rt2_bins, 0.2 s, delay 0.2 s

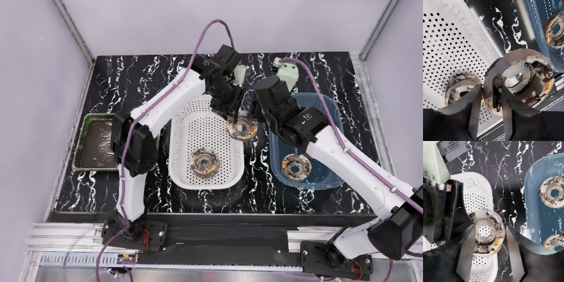R 333 -43 279, 82 19 -54, 7 -97 -24, 41. L 346 38 185, 19 -37 -91, -38 -88 28, 26. Camera -161 -2 973, 47 10 -88, 13 -99 -4

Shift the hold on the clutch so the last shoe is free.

0 130 128 125 126 132 146 133 130 128 127 130 129 115 255
